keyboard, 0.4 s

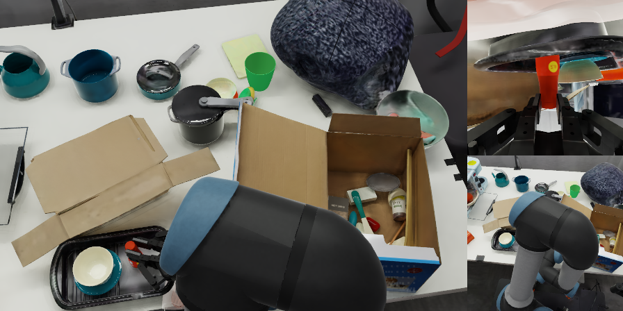R -188 974 408, -89 28 36, -39 -6 -92, 19. Camera 1052, 0 84 54, 100 0 0

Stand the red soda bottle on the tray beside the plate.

> f4 x19
